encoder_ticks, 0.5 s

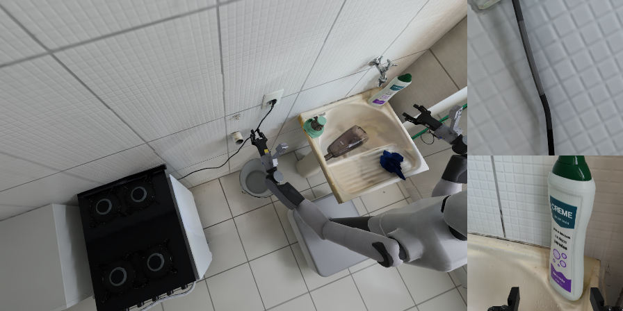R joints -4 10 33 -125 -1 47 50, 468 -316 167, 92 27 -27, 28 -96 -1, 70. L joints -21 15 -16 -62 17 -13 -19, 660 419 72, 100 0 1, 0 -89 -45, 27. Camera 264 685 1194, 27 -10 -96, -34 -94 0
2002,2162,2426,624,2036,2580,2617,70,1810,2224,1871,1338,2237,1899,1837,27

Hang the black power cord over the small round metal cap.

2002,2162,2426,624,2036,2580,2617,70,1809,2224,1871,1343,2237,1891,1840,0
